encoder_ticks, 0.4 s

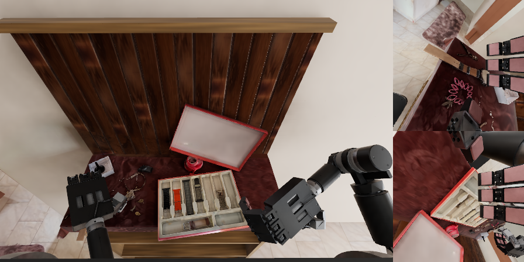R joints 126 -66 -106 -89 -56 -109 77, 327 -221 85, -54 17 -82, 20 98 7, 44, tips -24 92 161, -32 134 162, -35 158 140, -32 177 114. L joints 79 84 142 109 79 -85 130, 405 351 61, 78 -26 -57, -29 -96 4, 64, tips -23 -98 158, -18 -163 174, -25 -186 150, -25 -203 121. Torso joints 154. Base. Camera 111 0 741, 69 0 -73, 0 -100 0
3487,1297,842,1033,1411,803,2925,44,-24,92,161,-32,134,162,-35,158,140,-32,177,114,2946,2999,3665,3288,2943,1082,3522,64,-23,-98,158,-18,-163,174,-25,-186,150,-25,-203,121,154,0,0,2048

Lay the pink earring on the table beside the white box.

3487,1297,842,1033,1411,803,2925,44,-24,92,161,-32,133,161,-34,159,141,-32,178,114,3002,2999,3706,3291,3000,1082,3490,63,-23,-98,158,-18,-163,174,-25,-186,150,-25,-203,121,154,0,0,2048
